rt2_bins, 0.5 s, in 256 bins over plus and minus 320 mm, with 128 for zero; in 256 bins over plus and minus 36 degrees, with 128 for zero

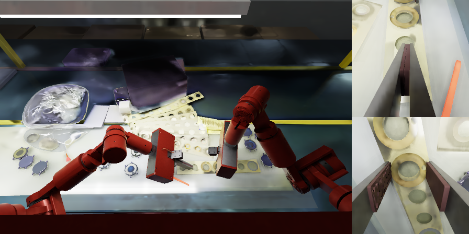R 369 -167 18, 0 0 -100, 97 -25 0, 39. L 365 -53 19, -2 -72 -70, -100 3 0, 0. Base. Head 0 50. Camera 112 0 617, 64 -1 -77, -1 -100 0

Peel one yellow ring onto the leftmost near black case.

0 129 127 136 127 128 127 162 128 128 128 128 128 128 255 128 128 128 128 128
